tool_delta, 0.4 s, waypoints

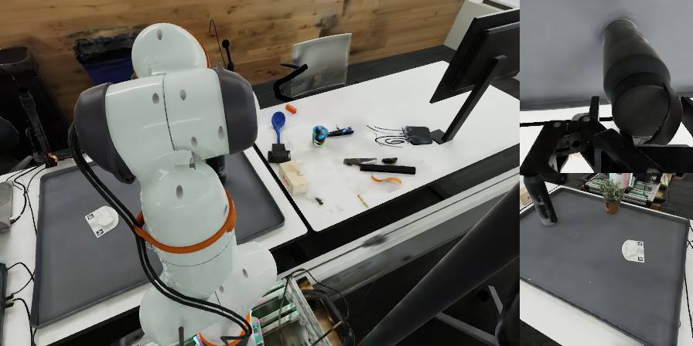R -160 643 749, 16 99 6, -34 -1 94, 76. Camera 879, 1 74 67, 100 -1 0

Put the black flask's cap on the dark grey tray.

R501502503500520500499
